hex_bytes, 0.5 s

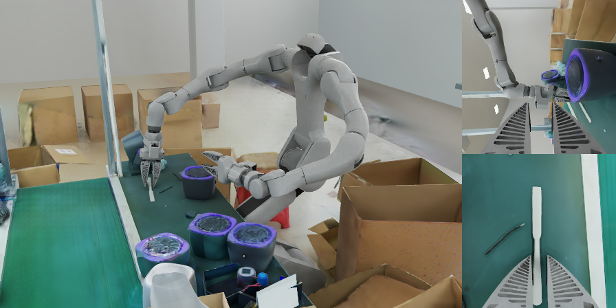R -362 835 1908, -13 99 -7, -96 -14 -23, 26. L -99 651 1717, -64 0 76, 0 100 0, 42. Camera 858, 0 34 94, 100 0 0

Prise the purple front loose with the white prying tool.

8147DA7DB7FA8037FEC9A800800800800800800A6C
